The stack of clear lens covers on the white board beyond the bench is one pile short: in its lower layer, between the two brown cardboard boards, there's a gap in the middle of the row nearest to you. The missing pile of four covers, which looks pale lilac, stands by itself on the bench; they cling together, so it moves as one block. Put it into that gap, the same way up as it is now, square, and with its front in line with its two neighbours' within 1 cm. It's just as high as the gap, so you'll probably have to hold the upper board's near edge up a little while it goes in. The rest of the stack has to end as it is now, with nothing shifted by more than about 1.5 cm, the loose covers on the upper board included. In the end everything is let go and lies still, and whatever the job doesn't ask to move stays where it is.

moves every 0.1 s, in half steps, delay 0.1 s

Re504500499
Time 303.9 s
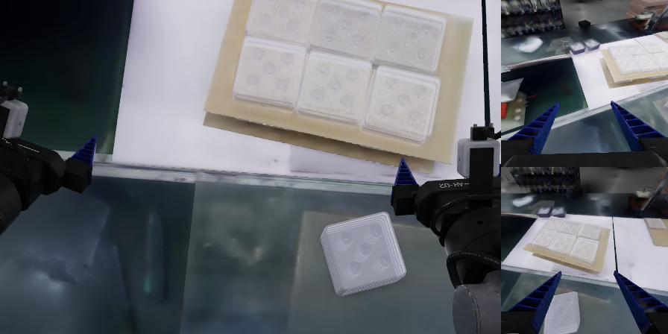C573 R563726322493558581600502508104e565722216 L435725334531556577593499464103e411713224

R502502500501502498500e513498495
R504502501502504493500e525496492
R503506497501506489500e536494489
R499508496503506489500e548490484
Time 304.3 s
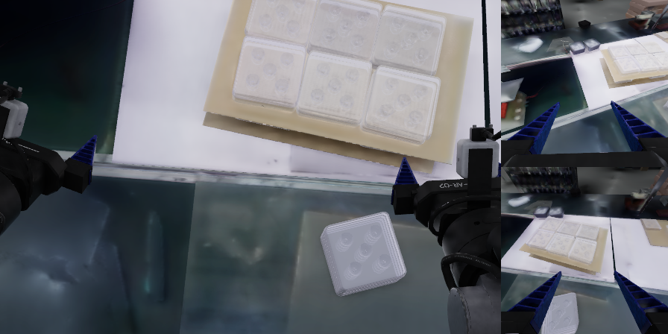C573 R564726322497557582600499505104e569721215 L435725334531556577593499464103e411713224

R494512491503504489500e557486480
R490516486505502488500e562482476
R483522480505498488500e567476471
R473532468504496491500e571470470
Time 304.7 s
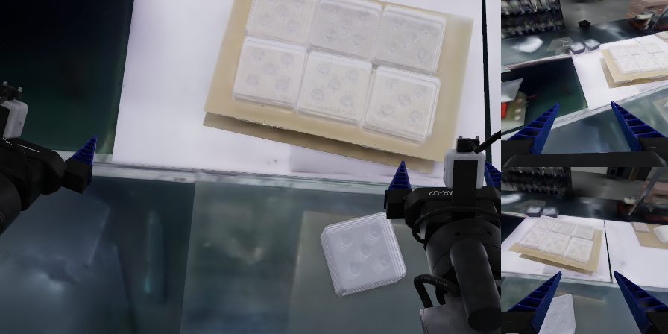C573 R563729320505554584600491500104e581717211 L435725334531556577593499464103e411713224

R469540458504492493500e572462467
R462550446503488495500e570456466
R462558431500488498500e566452469
R459562418494484501500e563446472
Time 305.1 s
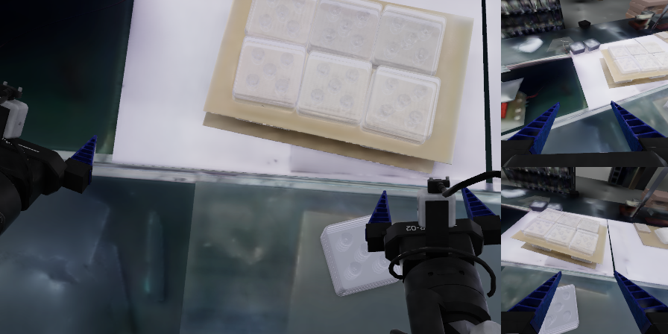C573 R558737312503551586599487504104e596709204 L435725334531556577593499464103e411713224

R462564406491482504500e560444475
R467562401489484507500e554442476
R472560396485486508500e545444481
R478552396484488508500e537448484
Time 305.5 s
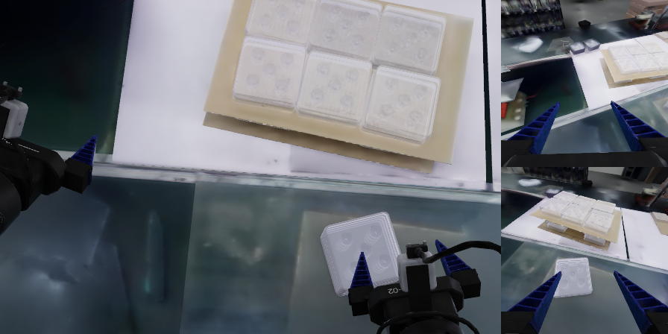C573 R551749293492555583599492515104e608697199 L435725334531556577593499464103e411713224

R484544405484490508500e532452488
R488534419485492506500e524460490
R493524438489494505500e517470494
R495512462495496503500e511480495
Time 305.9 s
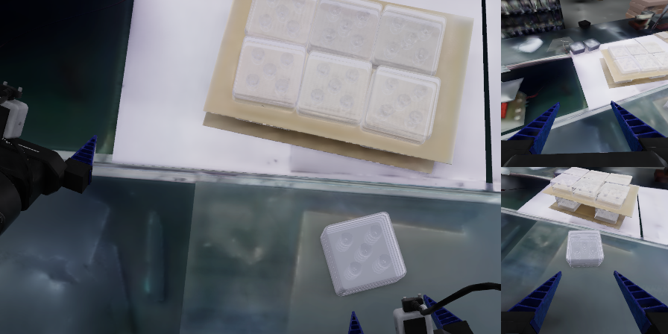C573 R548758274483563575598500522104e614688197 L435725334531556577593499464103e411713224

R498506484e503492497
R499502496
hold
hold
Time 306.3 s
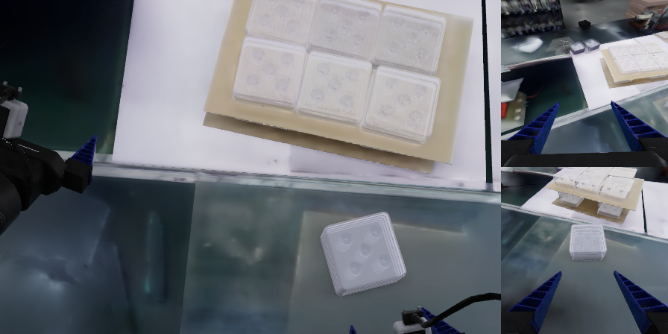C573 R548758272482564575597500523104e615687197 L435725334531556577593499464103e412714224

hold
R499514511 L524506504500494490495
R497530521 L546512509498488482495
R496536532 L580518513497484470487
R497536536500498500500 L597520517497480462490
R494528534 L610524518496478458485
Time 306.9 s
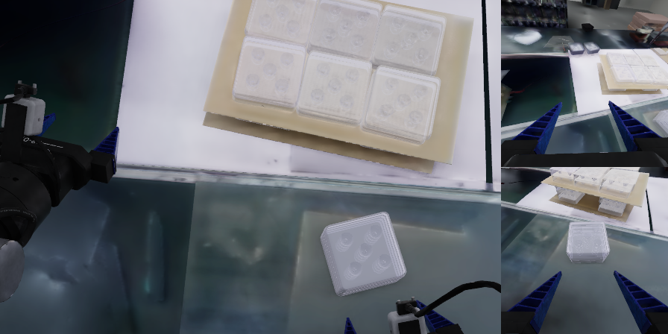C573 R547765276482564574597500523104e613691199 L446729336531553579595482475093e421718224

R496522534 L608524518496478458489e569518495
R493516531 L599528516493480456485e551510489
R493514531 L587536511492482459490
R491512529 L570538509491482457487
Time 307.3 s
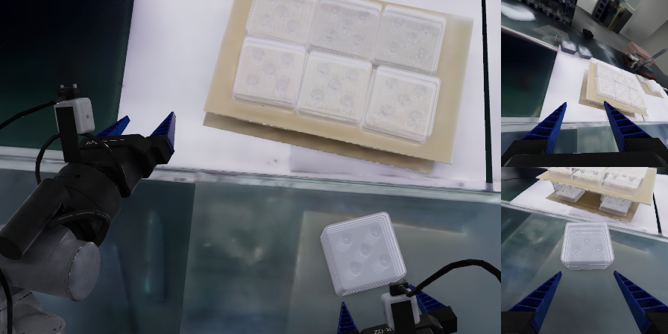C573 R546769282482564574597500524104e611694204 L467734340533546582587452491074e436723223

R493512531 L555540507491480455491e534502479
R493512531 L538546505491480455488e505500480
R493512531 L533548502492484459492
R493512529 L525550502489484457489
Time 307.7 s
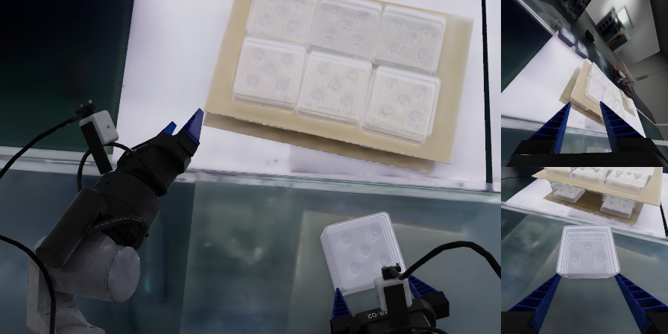C573 R544773289482564574597500524104e609698208 L478742343536538585564423507057e444723219

R493512529 L525548500489484455492e496500491
R496508517 L516552500489484455489
R498502507 L514552499489484457492
R499500502500500500479 L512552499489486457489
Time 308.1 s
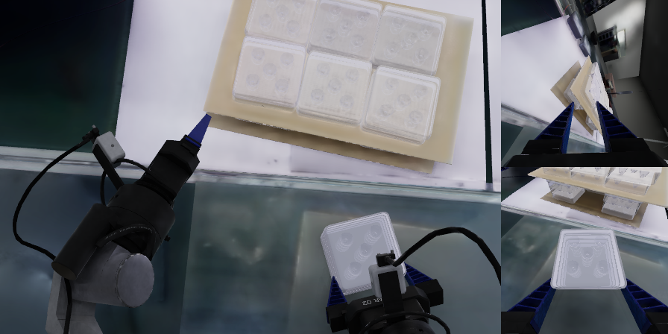C573 R544774292482564574597500524104e607700211 L482751343537532588533408519043e443723218

R499498502500500500479 L516550500489488455492e456498513
R499498502500500500482 L511552501496492474489e436494526
R498498500500500500482 L516548500501498489493
R498498500500500500482 L512530497
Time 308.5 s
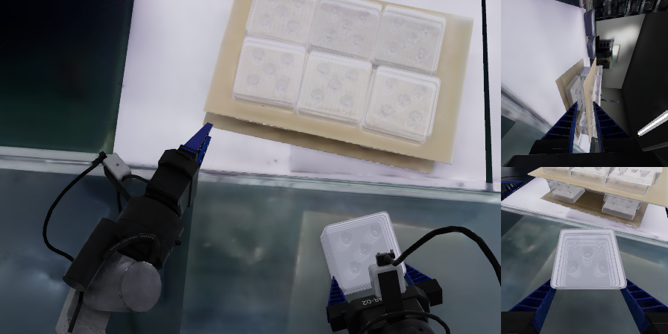C573 R544774292482564574597500524102e607700211 L484759344537526589511403524032e437723220

L505512497
hold
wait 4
R497490503 L505500513
R491480506 L509498529
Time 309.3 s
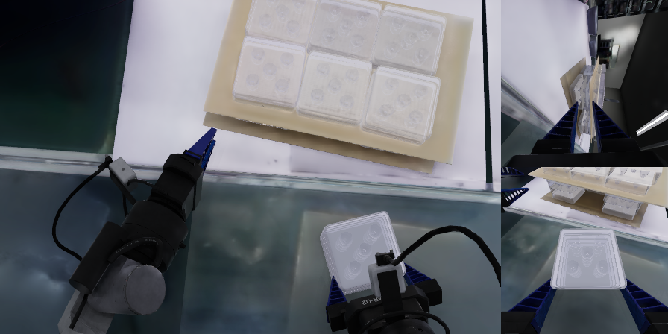C573 R543774292482565574597500524102e607700211 L485762344538526589510403524030e434722223

R481470515500506500490 L513494534e503498538
R475468523500512500490 L512498532e501496537
R462476528500516502490 L514500530
R462488530500520502490 L514500530
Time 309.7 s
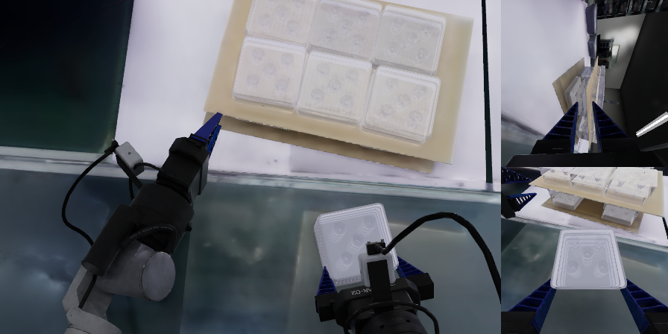C573 R539769295486565575598500518102e603704214 L487762350538526589510403524030e435722230

R464498528500522500490 L508500516
R470500530500522498490 L503500505
R468502529500522500490 L500502500500502500470
R469502531502524500490 L500500500500502500470
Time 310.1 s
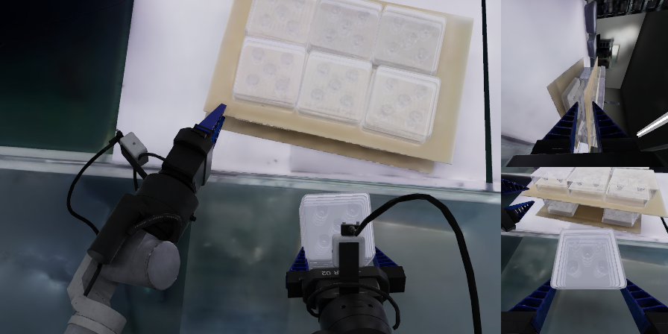C573 R531768301498566575600500502102e589713219 L489762353538526589510403524023e436721233

R469504526502524500490 L500500500500500500484e505502497
R469504526502522500490 L502500500500500500495
R475504525500520500490 L502492500500500500495
R479502522502518500490 L500486500500500500495
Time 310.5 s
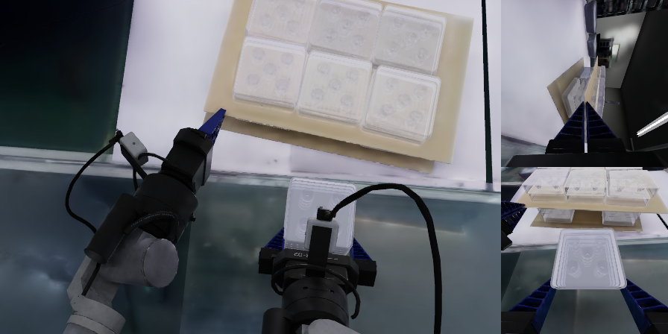C573 R524769306510565575599501486102e573719223 L489762353538526589510403524006e436721233

R486500518501514498490 L500482500
R488502511500510498490e476496529 L500480502
R496502509e494496524 L500486502
R499502502 L499490502
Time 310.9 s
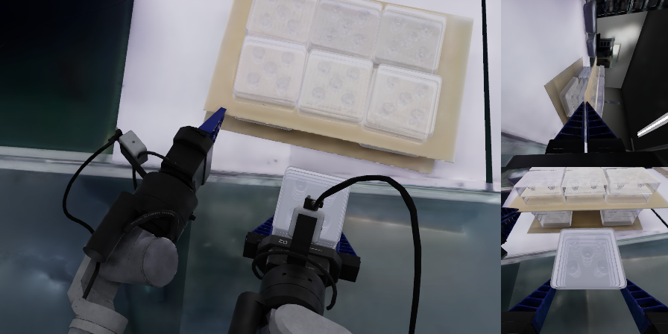C573 R521769309518565574597500477102e565720228 L489760353538527588511404525005e438722231

L500494502
L500494502
L500494502
L500494502
L500496500
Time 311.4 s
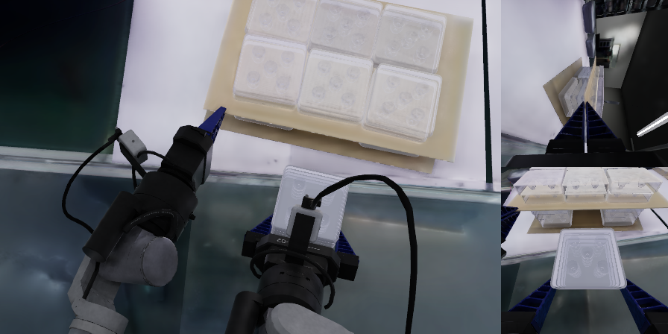C573 R521769309518564574597500477102e565719229 L489759353538526589511404524005e438722231

hold
hold
hold
hold
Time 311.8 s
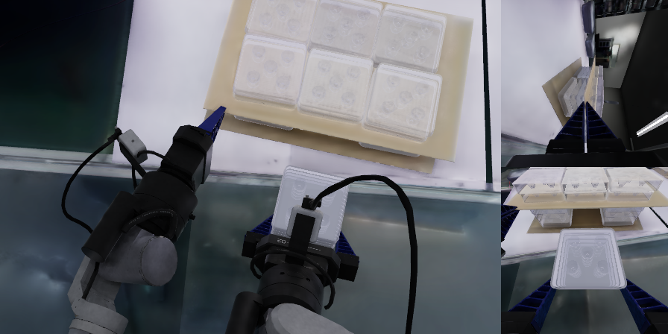C573 R521769309518565574597500477102e565719229 L489759353538526589510403524005e438722231

R505502519
R512506538
R517506551
R517506551e512484540
R514502548e513482544
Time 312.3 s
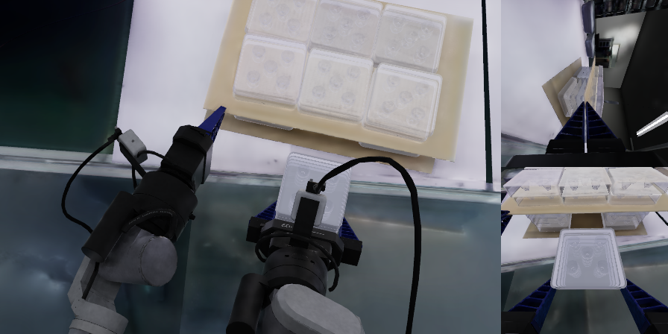C573 R523771317518565574597501476102e565718233 L489759353538526589510403524005e438722231

R512498547
R509500543
R513500542
R510500539
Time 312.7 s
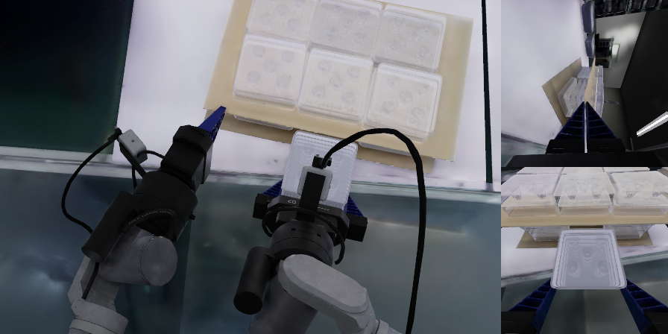C573 R525771325518565574597500477102e566715240 L489759353538526589510403524005e438722231

R508500539e506482533
R507500537e507480535
R510498539
R509500537
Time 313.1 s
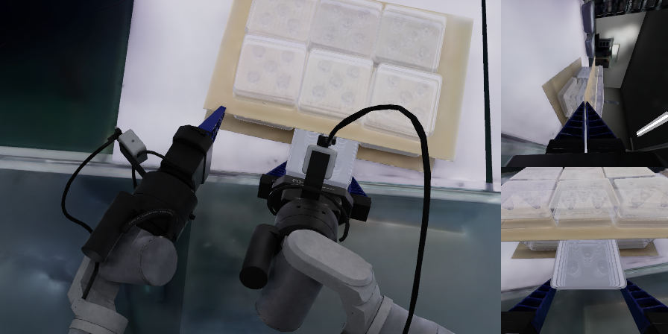C573 R527772332518565574597500477102e566712245 L489759353538526589510403524005e438722231

R509500537
R505500538
R505500538
R507500537e501480529
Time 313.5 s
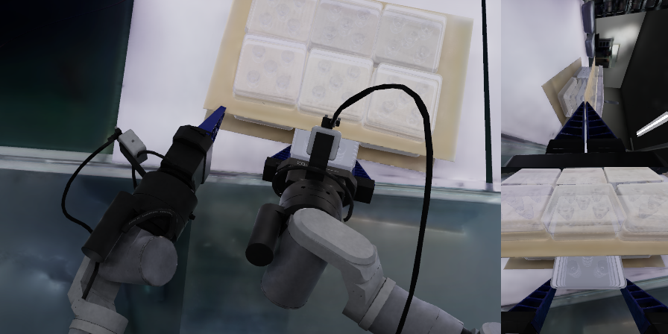C573 R529772339518565574597500477102e565710249 L489759353538526589510403524005e438722231

R507500535e501478531
R505498521
R502498508
R500500502500498500514
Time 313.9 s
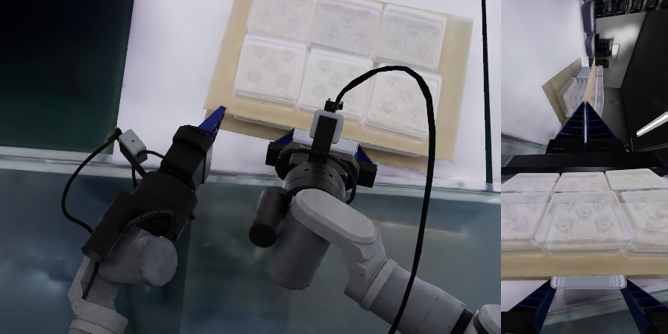C573 R530772345518564574597500477102e565707253 L489759353538526589510403524005e438722231

hold
hold
hold
hold
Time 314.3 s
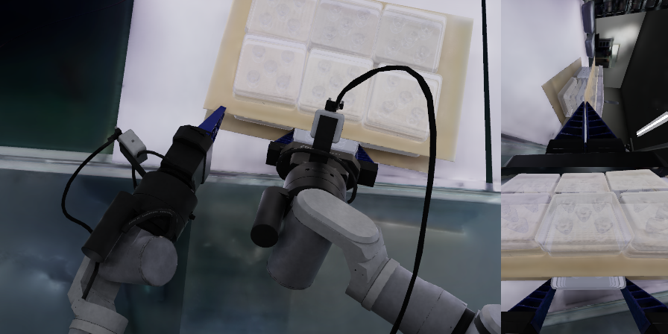C573 R530772345517564575597500477103e565707253 L489759353538526589510403524005e438722231

R496500484
R493500471
R490502461
R491502457
R492502461
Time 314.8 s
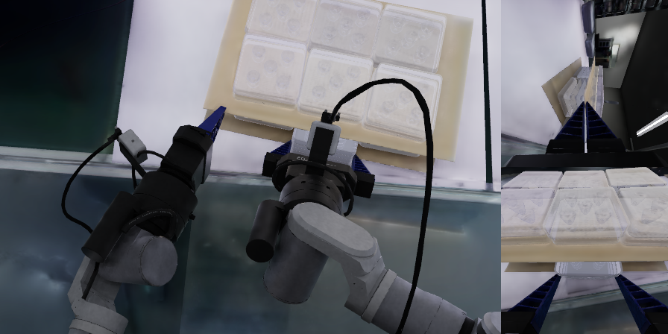C573 R528772339517564575597500477103e566709251 L489759353538526589510403524005e438722231

R493504465
R497502478e511498501
R500502490e508494508
R502498501502500500464
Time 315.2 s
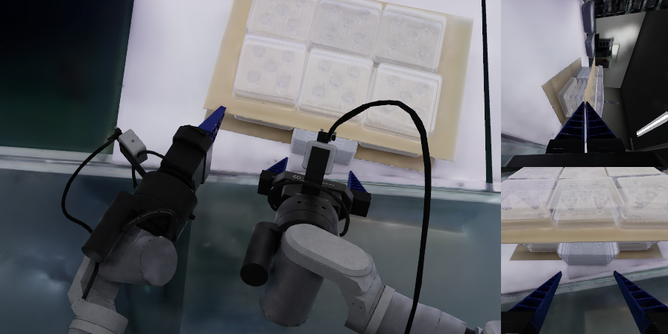C573 R527772334517565574597500477103e568710249 L489759353538526589510403524005e438722231

R502500501500500500464
R506500515500500500478
R509500527
R510498532
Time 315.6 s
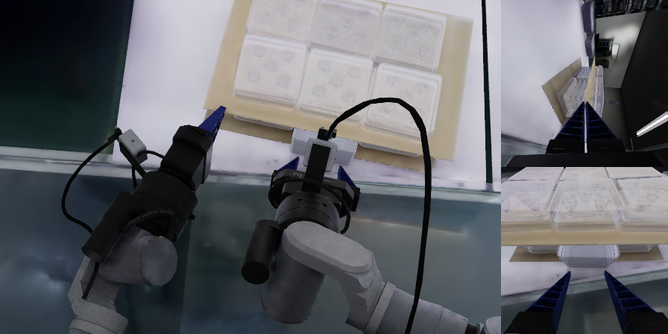C573 R527772335517564575597500478068e568709250 L489759353538526589510403524005e438722231

R508500531
R504500517
R504498516e501486518
R505500519e499484521
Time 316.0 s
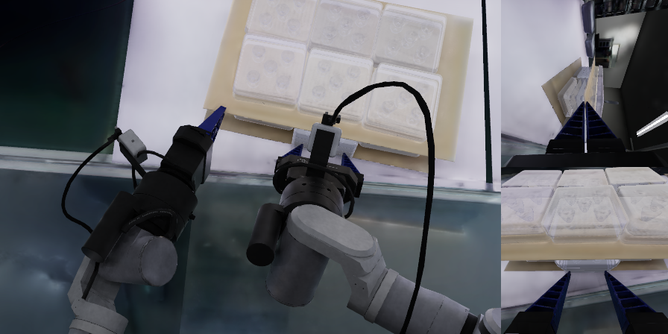C573 R529772340517564575597501477068e567707253 L489759353538526589510403524005e438722231

R508498523
R507500511
R504500509
R503500512
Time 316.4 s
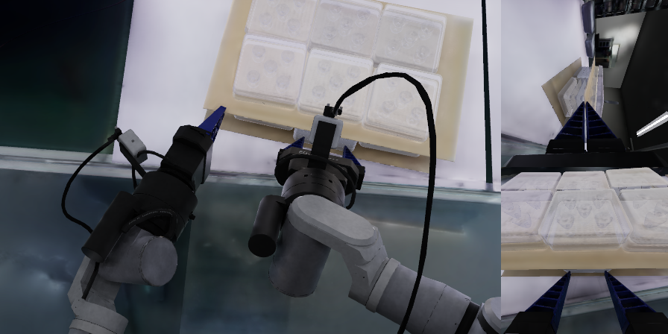C573 R529772343517564575597500477068e567705255 L489759353538526589510403524005e438722231

R503498514
R501498514
R501498514
R502500508
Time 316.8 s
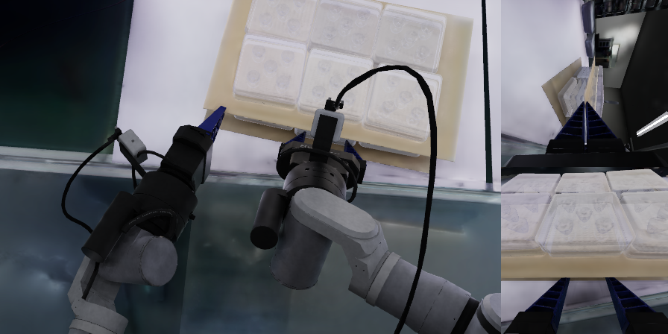C573 R530772346517564575597500477068e567704256 L489759353538526589510403524005e438722231

hold
Re502492508
Re502492508
hold
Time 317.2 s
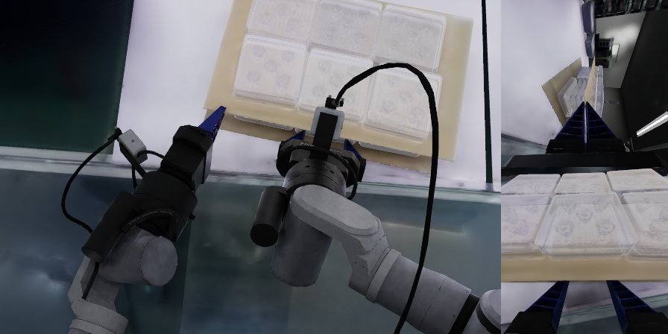C573 R530772346517564575597501477068e566704257 L489759353538526589510403524005e438722231

hold
hold
R495498479 L500506500
R491498457 L500512500
R482498438 L500516500
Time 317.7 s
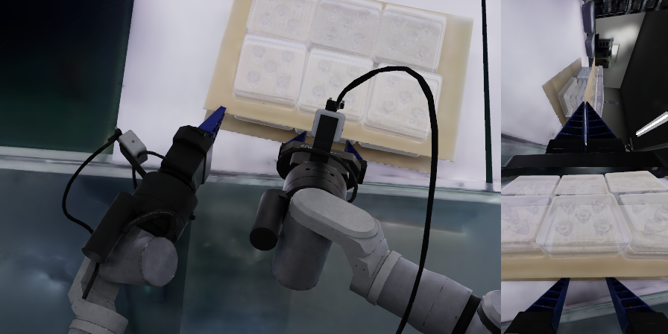C573 R530771344517564575597500477068e567704256 L489759353538526589510403524005e438722231

R483498432 L500518500
R478492421500500500515 L500514500500502500525
R476488413500500500515 L502508500500502500525
R473486408499498502521 L502502500500500502517
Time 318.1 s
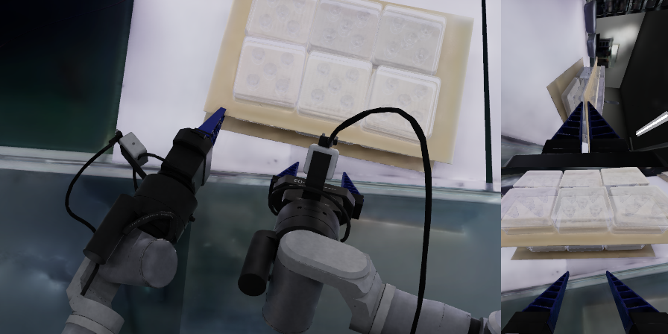C573 R527770329518564575597500476078e570708251 L488761353539525589510403523019e435721233

R475486407498498500514 L501504498
R479490423498498500515 L492504484
R480492437499498502509 L484504469
R489496466500500502505 L481502455498500500508
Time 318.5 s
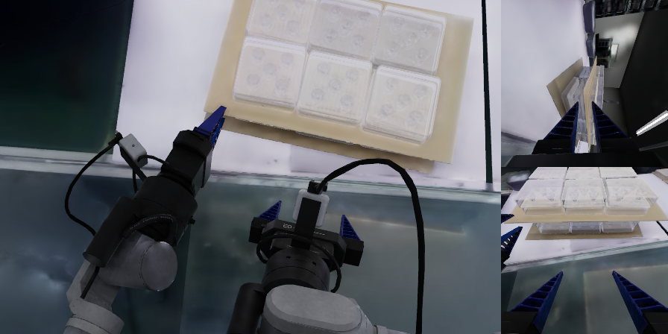C573 R523767313518564575597500477100e571711245 L488761351538525589510403523028e434721231

R493500487 L478498452498500500508
R497500497 L478494452500500500521
L478494454500500500518
L484494463500500500518
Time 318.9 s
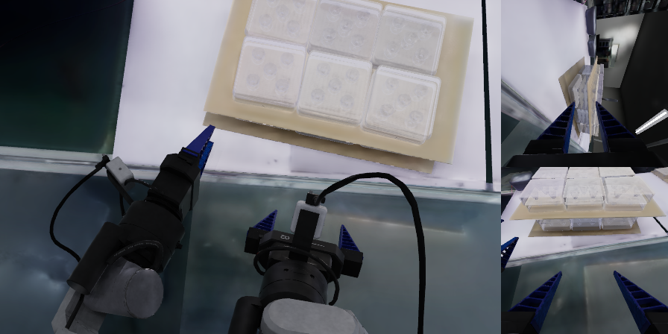C573 R522767310517564575597501477103e571712244 L484760342538525589510403523047e431722222

L489496472498500500510
L494500485498500500506
L497500495
hold
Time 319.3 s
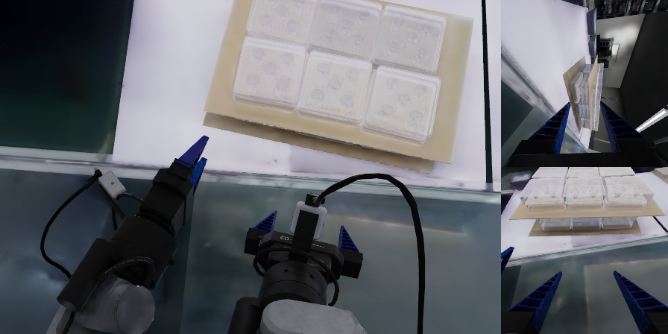C573 R522767310517564575597501477103e571712244 L482760337539526589510403524061e430721216

hold
hold
hold
hold
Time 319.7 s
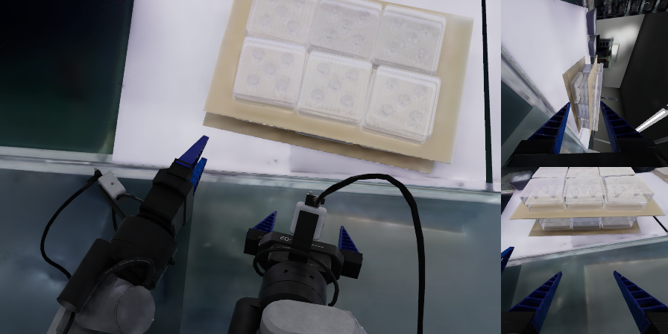C573 R522767310517564575597501477103e571712244 L482760337538526589510403524062e430721216

hold
hold
hold
hold
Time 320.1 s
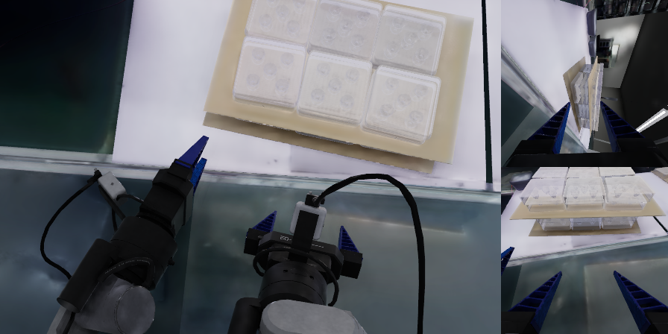C573 R522767310517564575597501477103e571712244 L482760337538526589510403524062e430721216

hold
hold
hold
hold
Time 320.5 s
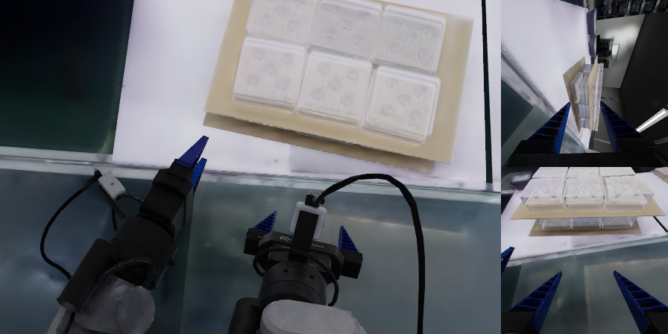C573 R522767310517564575597501477103e571712244 L482760337538526589510403524062e430721216

done
